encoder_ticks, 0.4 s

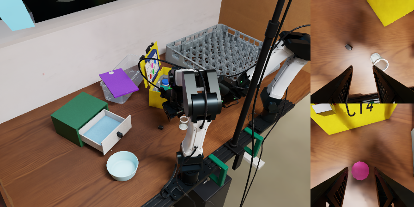R joints 49 76 18 4 22 28, 231 -97 28, 64 13 -76, 20 -98 0, 53. L joints -33 83 51 -49 -1 -23, 234 112 83, 17 -6 -98, -18 -98 3, 42. Camera -356 698 881, 58 -48 -66, -63 -77 0
2602,2914,2252,2089,2301,2362,53,1678,2987,2625,1495,2035,1792,42

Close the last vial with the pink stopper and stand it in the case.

2602,2917,2252,2091,2299,2362,52,1819,3165,2799,1374,2098,1449,42
